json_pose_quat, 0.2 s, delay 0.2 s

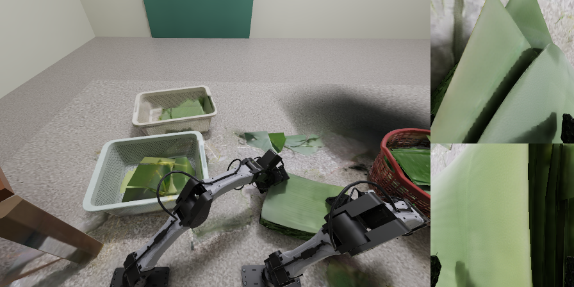R 208 -515 103, 67 32 -67, -35 -67 -66, 94. L 338 -319 82, 19 -62 -76, 14 -75 65, 94. Camera -120 -42 820, 69 0 -72, -1 -100 -1
{"right": {"position": [0.208, -0.515, 0.103], "rotation": [0.284, -0.866, 0.294, -0.288], "gripper": 0.094}, "left": {"position": [0.338, -0.319, 0.082], "rotation": [0.339, 0.933, 0.101, 0.067], "gripper": 0.094}}

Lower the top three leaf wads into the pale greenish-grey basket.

{"right": {"position": [0.236, -0.477, 0.161], "rotation": [0.323, -0.846, 0.300, -0.300]}, "left": {"position": [0.325, -0.334, 0.173], "rotation": [0.386, 0.919, 0.073, 0.046]}}
